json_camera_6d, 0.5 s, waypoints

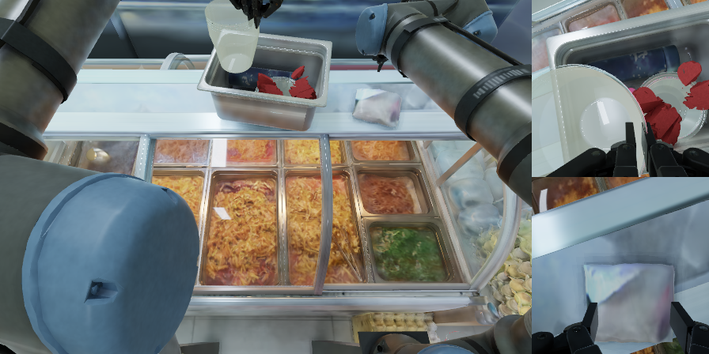R 348 -294 770, 9 27 96, 95 27 -16, 63. L -25 -346 617, 2 20 98, 93 35 -9, 9. Camera 665, 0 -49 -87
{"right": {"position": [0.348, -0.294, 0.770], "rotation": [0.302, -0.926, 0.228, 0.949, 0.270, -0.160], "gripper": 0.063}, "left": {"position": [-0.025, -0.346, 0.617], "rotation": [0.358, -0.917, 0.179, 0.934, 0.346, -0.092], "gripper": 0.009}}

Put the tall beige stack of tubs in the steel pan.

{"right": {"position": [0.348, -0.294, 0.770], "rotation": [0.301, -0.926, 0.229, 0.950, 0.270, -0.160], "gripper": 0.063}, "left": {"position": [-0.036, -0.293, 0.705], "rotation": [0.355, -0.919, 0.170, 0.935, 0.343, -0.096], "gripper": 0.000}}
